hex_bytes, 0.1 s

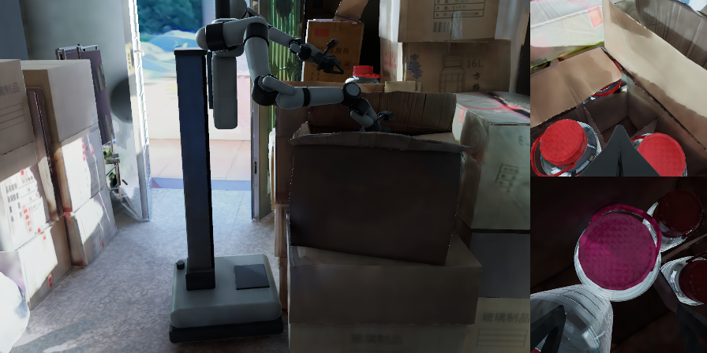R 409 485 1611, 38 86 35, 68 0 -73, 89. L 329 266 2048, 73 41 -55, -60 0 -80, 0. Base. Camera 1370, 0 34 94, 100 0 0

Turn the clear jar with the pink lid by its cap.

80382480F8008027EC016800800800800800800FFF800800800
